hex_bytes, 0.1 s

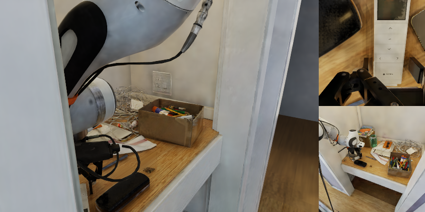R -214 401 452, 0 100 0, -92 0 -39, 63. Camera 413, 0 33 94, 100 0 0

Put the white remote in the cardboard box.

8008058017F8802802539
